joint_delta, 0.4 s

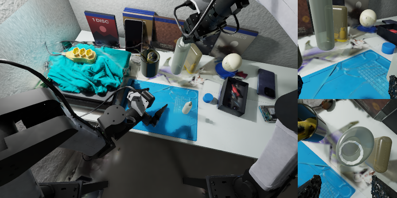R joints 15 117 125 -74 -5 -11, 452 -168 220, 36 20 -91, 46 -89 -1, 56. L joints -51 118 32 79 -4 1, 296 -44 83, 67 -73 -12, -74 -67 0, 93. Camera 48 -1 549, 47 -3 -88, -4 -100 2

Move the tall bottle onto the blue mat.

R499498494533497498501 L500500500500500500501
